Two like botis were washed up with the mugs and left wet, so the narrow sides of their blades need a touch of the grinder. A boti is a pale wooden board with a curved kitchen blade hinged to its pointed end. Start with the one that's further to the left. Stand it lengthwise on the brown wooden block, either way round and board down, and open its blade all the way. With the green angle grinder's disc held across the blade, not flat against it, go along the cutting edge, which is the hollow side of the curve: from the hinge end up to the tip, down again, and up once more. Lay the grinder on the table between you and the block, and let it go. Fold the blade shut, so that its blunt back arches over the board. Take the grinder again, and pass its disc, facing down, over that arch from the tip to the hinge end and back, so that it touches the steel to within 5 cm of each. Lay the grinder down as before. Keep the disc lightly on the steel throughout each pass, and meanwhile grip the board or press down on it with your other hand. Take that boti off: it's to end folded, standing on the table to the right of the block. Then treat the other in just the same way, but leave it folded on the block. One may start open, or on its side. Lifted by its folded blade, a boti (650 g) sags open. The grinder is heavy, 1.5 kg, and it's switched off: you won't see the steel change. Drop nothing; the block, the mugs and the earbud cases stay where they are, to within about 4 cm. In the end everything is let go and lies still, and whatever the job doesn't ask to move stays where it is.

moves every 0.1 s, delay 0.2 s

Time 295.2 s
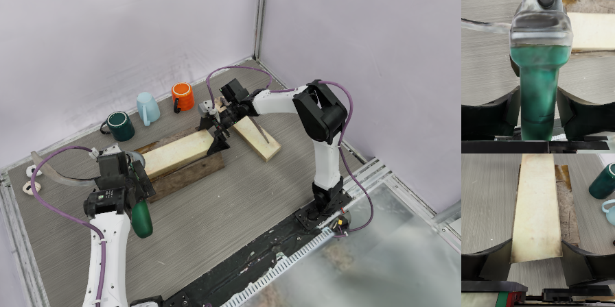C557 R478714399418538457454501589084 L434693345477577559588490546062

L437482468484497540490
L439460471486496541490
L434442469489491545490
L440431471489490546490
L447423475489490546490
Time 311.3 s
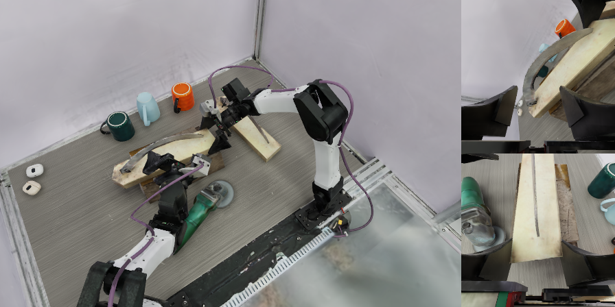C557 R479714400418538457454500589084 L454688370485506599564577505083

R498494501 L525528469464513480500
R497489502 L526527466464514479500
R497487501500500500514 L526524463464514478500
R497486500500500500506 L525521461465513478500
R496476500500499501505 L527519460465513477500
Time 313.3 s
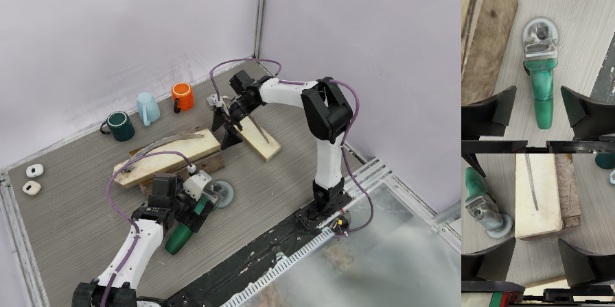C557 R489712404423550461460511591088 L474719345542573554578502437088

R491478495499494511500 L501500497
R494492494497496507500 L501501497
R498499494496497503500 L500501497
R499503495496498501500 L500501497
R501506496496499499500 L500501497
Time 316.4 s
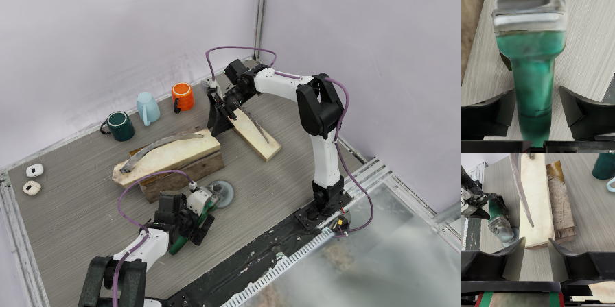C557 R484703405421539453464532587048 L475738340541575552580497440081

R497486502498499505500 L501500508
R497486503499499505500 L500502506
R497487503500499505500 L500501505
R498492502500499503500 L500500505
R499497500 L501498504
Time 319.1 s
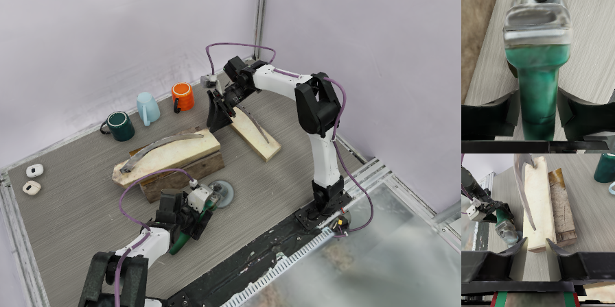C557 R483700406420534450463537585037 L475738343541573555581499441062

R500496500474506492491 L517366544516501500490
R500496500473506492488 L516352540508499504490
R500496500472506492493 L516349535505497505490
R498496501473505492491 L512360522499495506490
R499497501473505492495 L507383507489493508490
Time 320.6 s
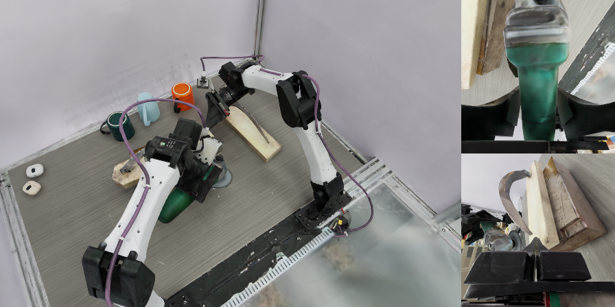C557 R479703410420522444489586550000 L477690345519595527585498447062

R501498499 L505487509507501497490
R500499499 L504498507503501498490
L504505506
L503507505
L503507505
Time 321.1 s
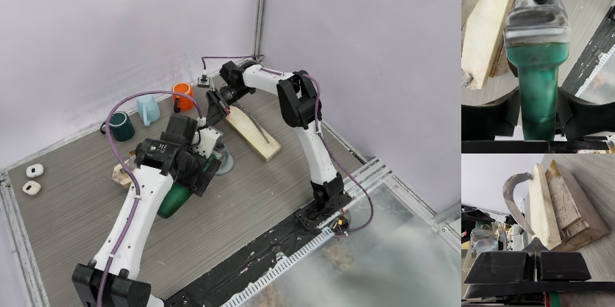C557 R480702410420520444489588547000 L478681348522589539585502447062

L502507505
L502507504
L501507502
L500508501
L500508500
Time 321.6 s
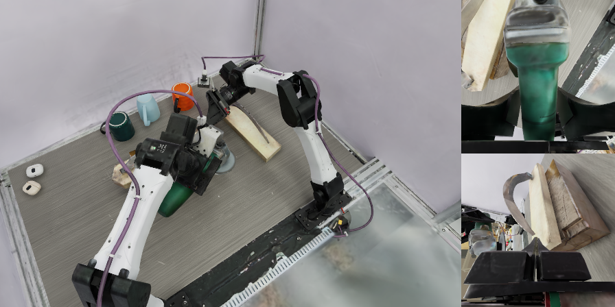C557 R480702410420520444489588547000 L478681349524588541585502447062

L500507500
L500505499
L499503498
R500498500 L499501498
hold
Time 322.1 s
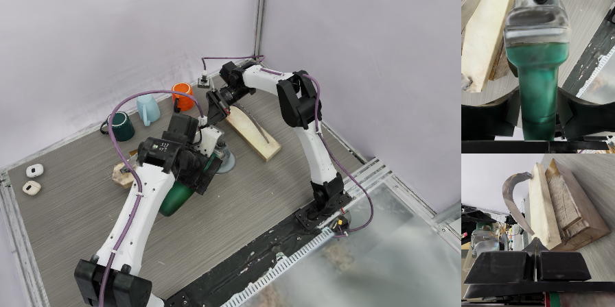C557 R480702410420520444489588546000 L479683349523589539585501447062

hold
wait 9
R498506499 L498496515505499502490
R497513498500499500500 L496493532511499504490
R497517497 L494489549516498505490
R498520498 L493484564522497507490
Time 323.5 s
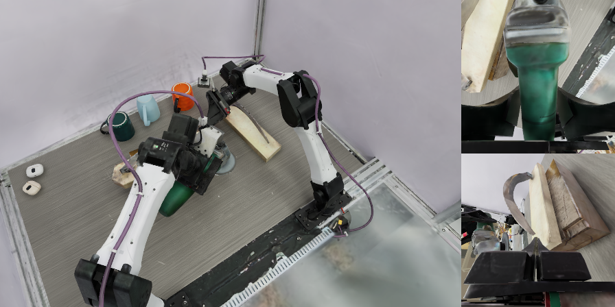C557 R480702410419520444489587547000 L479683350523589539585501447062

R499523499 L492478572526496507490
R499523499 L490472576530496507490
R499520499 L490478562527496505490
R499519499 L490487549523496504490
R499517499 L490488535518495503490
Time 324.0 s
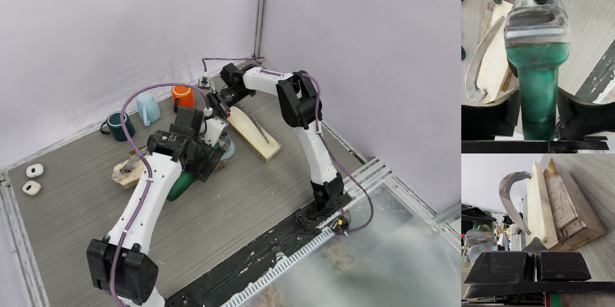C557 R480704410419520444488587549000 L479686362519586547583511446062

R499516499498499498500 L491490526514495503490
R499516498497499498500 L491486519511495502490
R499516498497499498500 L491482520512496502490
R499515499497500498500 L492481520512496502490
R499513499497500498500 L492481520512496502490
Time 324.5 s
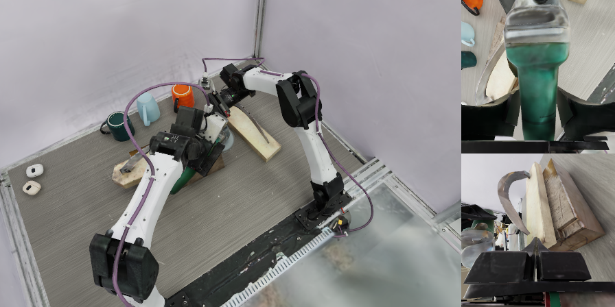C557 R480705410419519444486586550000 L478688369518582555583517447062

R500512499498500497500 L493481519512496501490
R500512499499500497500 L494483517511496501490
R500512499500500496500 L497484515510497500490
R500511500501500496500 L500485513509499499490
R500510500501500496500 L503485511508500498490
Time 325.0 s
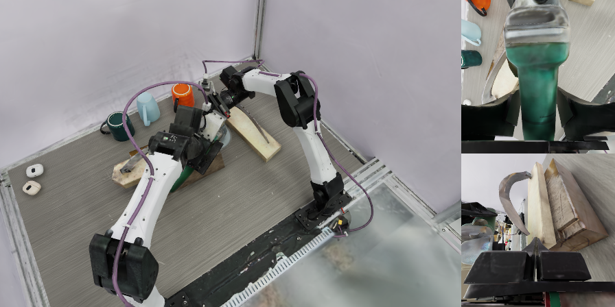C557 R480706410419516443485587546000 L476687371514581558584521450062

R500510500501500496500 L505486511508501497490
R500511500501500496500 L505486511508501497490
R500511500502500496500 L505486511508501497490
R500511500502500496500 L505486511508500497490
R500511501502500496500 L504486511507500498490
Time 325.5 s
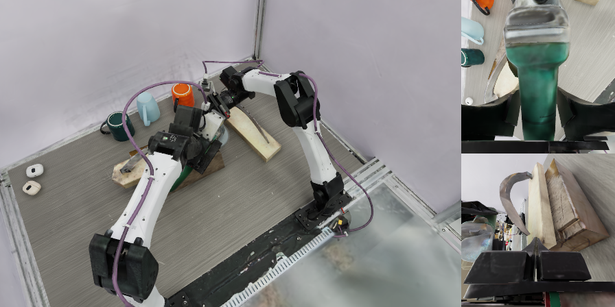C557 R480706410419515443484588546000 L475687372513580558584522451062

R500511500502500496500 L504486511508500498490
R500511500502500496500 L504486511508500498490
R500511500503500496500 L504487511507500498490
R500511500503500496500 L504487511507500498490
R500511500502500496500 L504488511507500498490
R500511500502500496500 L504488512507500498490
R500511500502500496500 L504489512507500498490
R500511500503500496500 L504489512507500498490
R500511501503500496500 L504490512507500498490
R500511501503500496500 L504490512506500498490
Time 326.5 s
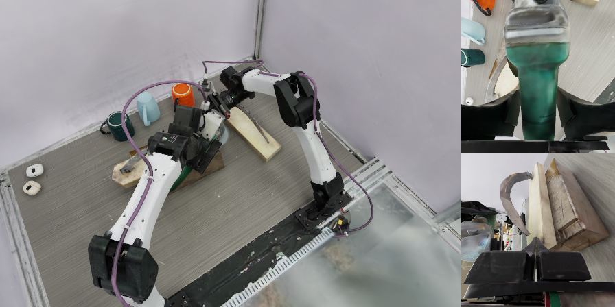C557 R480706410419515443484588545000 L475686371513580559584522451062

R500511500503500496500 L504490512506500498490
R500511500503500496500 L503491512506500498490
R500511500503500496500 L503493511506500498490
R500511500503500496500 L503495510505500498490
R500511500502500496500 L503496510505500498490
R500511500502500496500 L503496510505500498490
R500511500502500496500 L503496510505500499490
R500511500503500496500 L503496510505500499490
R500511500503500496500 L503496510505500499490
R500511500503500496500 L503496510505500499490
R500511500503500496500 L503495510505500499490
R500511500503500496500 L503495510505500499490
R500511500502500496500 L502495510505500498490
R500510500502500496500 L502503525512501497490
R500511500502500496500 L502510539519503495490
R500511500503500496500 L500519533516502495490
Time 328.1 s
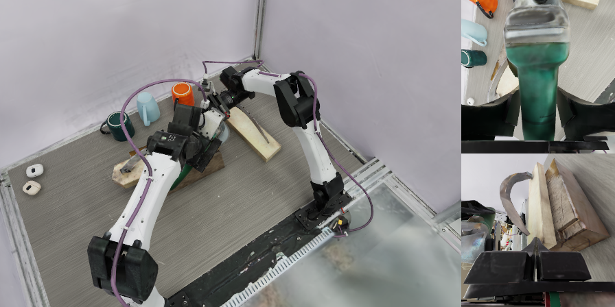C557 R480706410419515443484588545000 L475685372513579560584523452062

R500511500503500496500 L496521524510501497490
R500511500503500496500 L494512516507499499490
R500511500503500496500 L495504513506499500490
R500511500502500496500 L491490507505496499490
R500510500503500496500 L485478500503493499490
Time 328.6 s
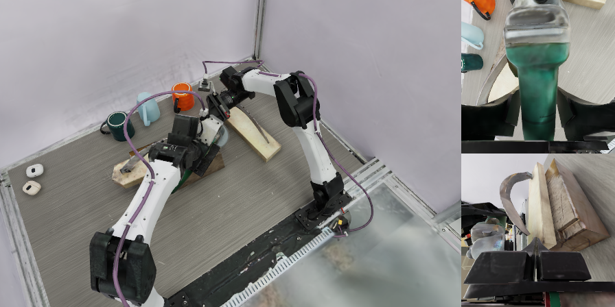C557 R480706410419515443484588545000 L475694375515576563584523452062

R500510500502500496500 L482474494502491497490
R500510501503500496500 L478470489500489496490
R500510501503500496500 L474468484499487495490
R500510501503501496500 L472470482498485494490
R500510501503501496500 L470474479496484494490
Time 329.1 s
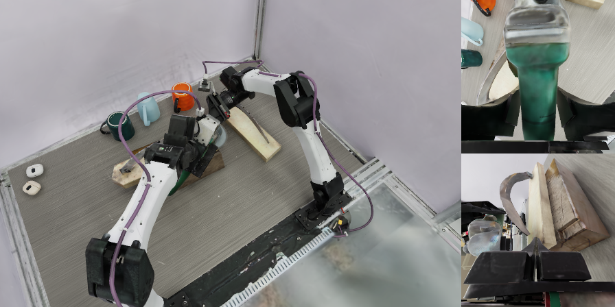C557 R480706410419515443484588545000 L473692373515577562586521453062

R500510500503501496500 L471478475495484494490
R501510500503500496500 L472487473493484492490
R501510500503500496500 L471496469491484491490
R501510500504500497500 L473501471492482487490
R500510501504500497500 L474507471492481483490
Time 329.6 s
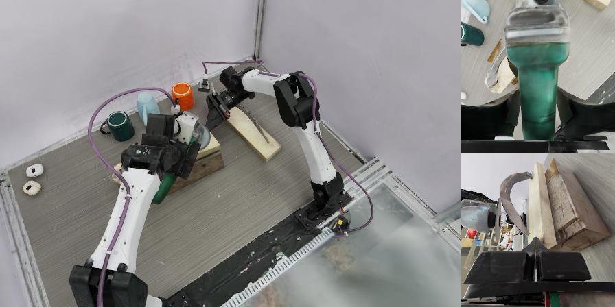C557 R479706410419515443485589544000 L463682363510578561594513468062

R500510501504500497500 L474511478496480481490
R500510501504500497500 L476513486502482480490
R500510501504500497500 L477518488503482481490
R500510501504500497500 L477522491504483481490
R500510501504500497500 L477524492503481481490
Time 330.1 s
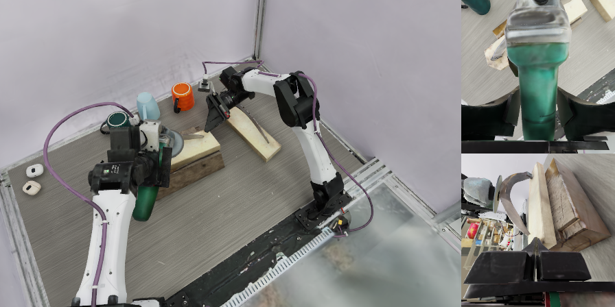C557 R479706410419515443485589544000 L449680352506577564600497493062

R500510501504500497500 L477525493502481481490
R500510501504500497500 L478525498501478481490
R500510501504500497500 L478525502500475481490
R501510501504500497500 L480524507500476481490
R500510500504500497500 L481525510501478482490
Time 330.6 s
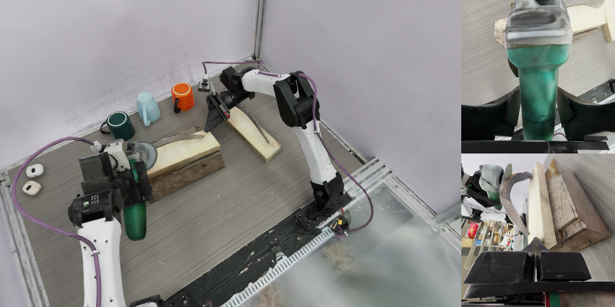C557 R479706410419515443485589544000 L439685343501574567597482519062

R501510501504500497500 L481530511499480483490
R501510501504500497500 L481535511498481483490
R501510500503500497500 L481537511495483487490
R500510501503500497500 L479541510493483491490
R500510501503500497500 L481541509492488493490
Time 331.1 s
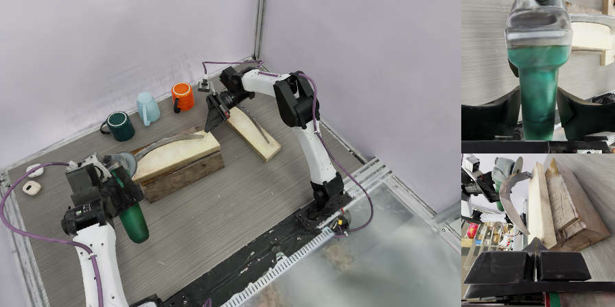C557 R479706409419515443485588544000 L430692341492575565581467548062

R500510501503500497500 L483539510493491494490
R500510501503500497500 L490528510495496495490
R500510501504500497500 L496518509496500495490
R500510501503500497500 L507504512497502494490
R500510501503500497500 L515492515498504494490
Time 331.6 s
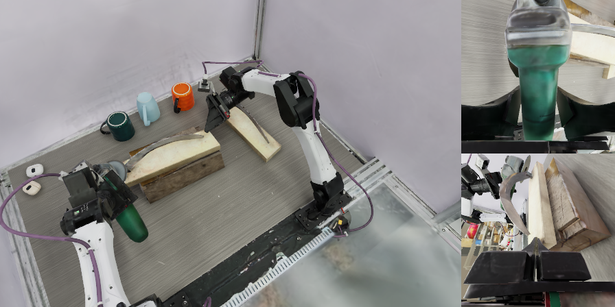C557 R479706409419515443485589544000 L425698340486578561573467560062

R500510501503500497500 L520485516498503495490
R500510501504500497500 L522480519499503497490
R500510501504500497500 L524483520497502501490
R500509501504500497500 L524487519494501504490
R500510501503500497500 L527490518492500507490
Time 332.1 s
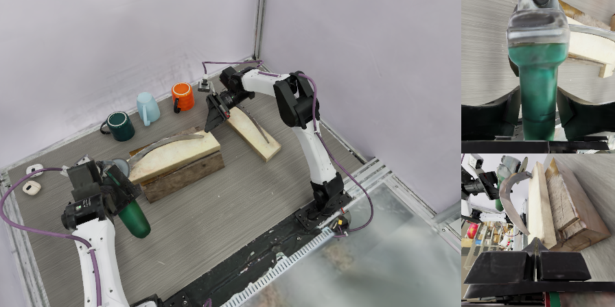C557 R479706409419515443485589544000 L428693341485579560573468560062

R500510501503500497500 L529491519492499509490
R500510501503500497500 L530496520491498512490
R500510501503500497500 L529499519489497514490
R500510501503500497500 L529504522490506516490
R500510501503500497500 L528507525490515518490
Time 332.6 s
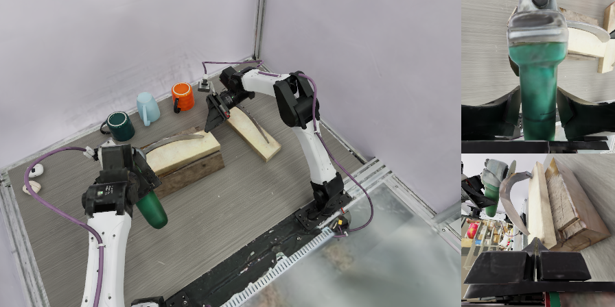C557 R479706409419515443485589544000 L443682345479578559580478556062

R500510501503500497500 L525511527491523519490
R500510501504500497500 L523512527490528520490
R500510501504500497500 L524514533492530520490
R500510501504500497500 L527514539495531519490
R500510501504500497500 L527522541497531521490
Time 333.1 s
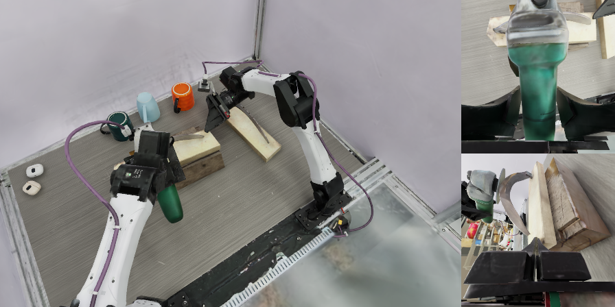C557 R479706409419515443485589544000 L456679350482577561593493537062

R500510501503500497500 L526528542498531522490
R500510501503500497500 L527531544501533518490
R500510501503500497500 L527533546501535513490
R500510501503500497500 L521537547502533511490
R500510501504500497500 L517540548503531510490
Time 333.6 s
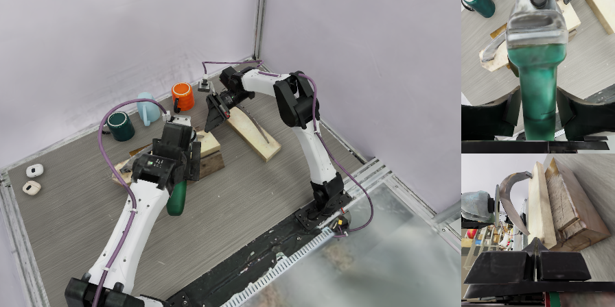C557 R479706409419515443485589544000 L466681359492575566599511499062

R500510501504500497500 L514542546502527509490
R500510501504500497500 L510541544502524509490
R500510501503501497500 L508541541501520508490
R500510501503500497500 L508540538501518507490
R500510501503500497500 L507534535501514506490
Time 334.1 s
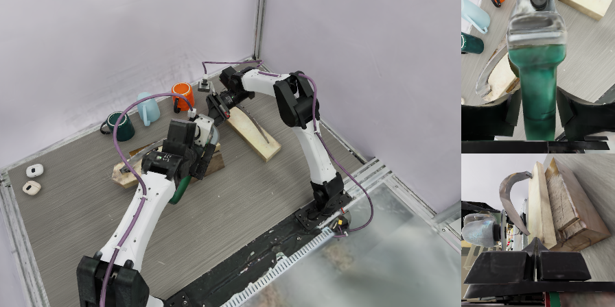C557 R479706409419515443485589544000 L472687368509574567593518468062

R501510501503500497500 L506528533501511504490
R500509501504500497500 L501521524499505503490
R500510501504500498500 L496514517497501503490
R500510501504500498500 L497496511497500502490
R500510501504500498500 L500481506496501502490
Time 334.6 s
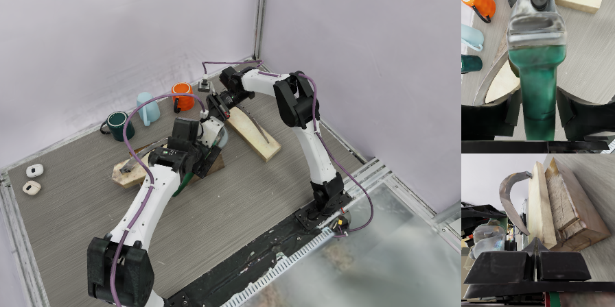C557 R479706409419515443485589544000 L476694374517574565585522452062

R500510501503500497500 L499464500497498502490
R500510501503500497500 L499452496499496502490
R510485505503500497500 L497448492499495502490
R520460509504500497500 L496446491500495501490
R519461509504501498500 L498466495499496500490
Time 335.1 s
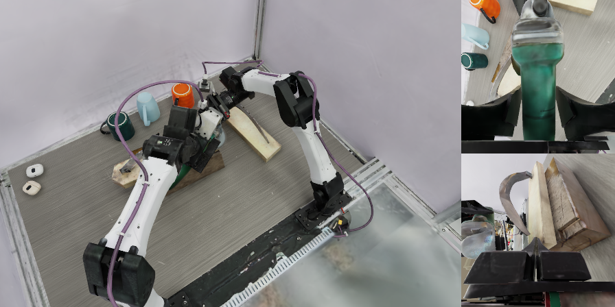C557 R479706409419515443485589544000 L475683372516576563584522451062

R517463506 L500488500498498500490
R513470501497502503500 L501509505496498501490
R508470501497502505500 L501516505495499502490
R504468502497502507500 L502514508497499502490
R502468503498502508500 L503511513
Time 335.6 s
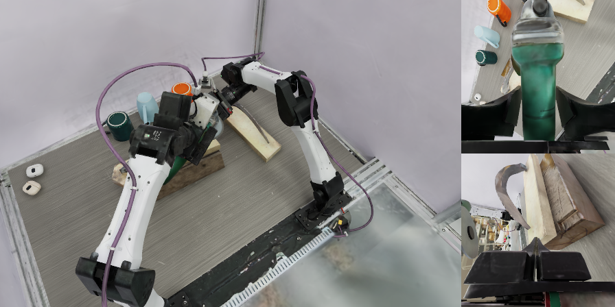C557 R483705411423526442492587549000 L474666368515574566586523455062

R501468504498502508500 L504508515
R500471503499502509500 L504507515
R499475501499501508500 L503505514
R498480498499501506500 L502499512503499499490
R498487498499500504500 L502493510505499499490
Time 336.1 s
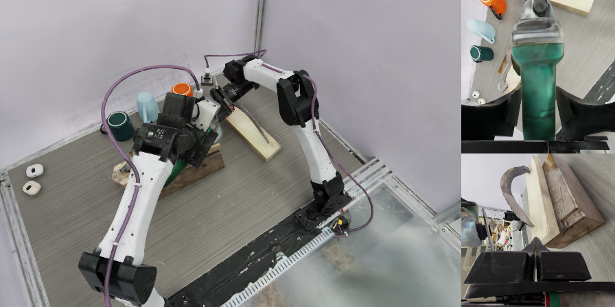C557 R484701412421524443492587548000 L474670367513578561586522454062

R498494498 L501490509506499498490
L501490508506500498490
R499504500 L502490508506500498490
R499504500 L502490508506500498490
R499504500 L502490508506500498490
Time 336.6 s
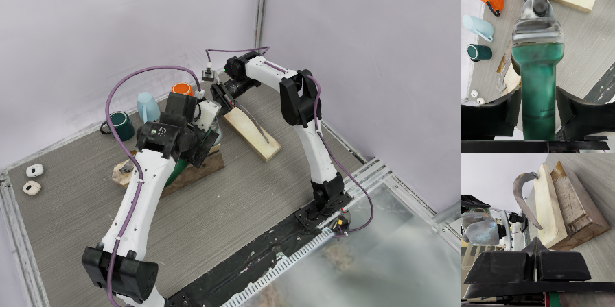C557 R484696411420519443487587548000 L474672368512579560586522454062

R499504500 L502490508506500498490
R499504500 L502490509506500498490
R500504501 L502490509506500498490
R500504501 L503490508506500498490
R500504501 L503490508506501498490
R500504500 L503490508506501499490
R500504501 L516492492505505488490
R500504501 L531494475503510477490
R500504501 L534504461503514472490
